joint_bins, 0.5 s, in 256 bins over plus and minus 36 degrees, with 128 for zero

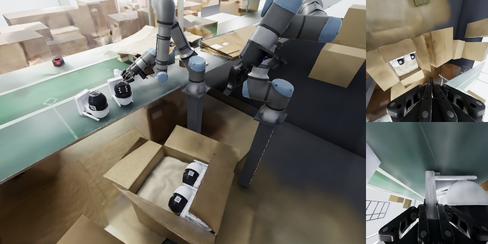R joints -129 -117 -144 49 101 -197, 362 -666 109, 78 -36 -52, 34 93 -14, 25. L joints -78 -72 -108 -62 69 -75, 505 150 403, 50 -26 -82, 84 -8 54, 0. Camera 1049 344 756, -61 -43 -66, -57 82 0

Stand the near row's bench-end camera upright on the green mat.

128 125 128 132 128 128 1 128 128 128 128 128 128 0
